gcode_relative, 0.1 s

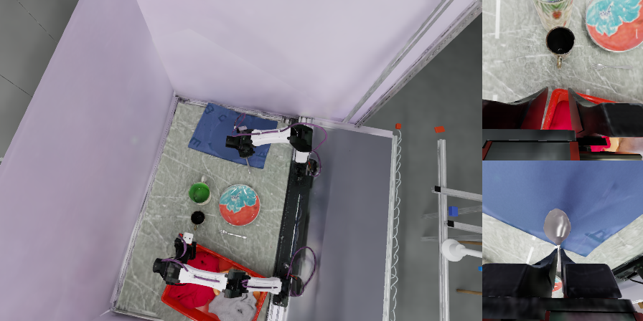R 301 -283 59, 8 -17 -98, -89 -45 1, 7. L 472 200 121, 0 -78 -62, -100 0 0, 44. Camera 238 148 1460, 6 -27 -96, -98 -20 0

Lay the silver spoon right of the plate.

T1 G91 G1 X-0.7 Y6.3 Z-0.7 A-0.1 B0.0 C3.9 S0.0
T2 G91 G1 X0.0 Y0.0 Z0.0 A0.0 B0.0 C0.0 S44.0
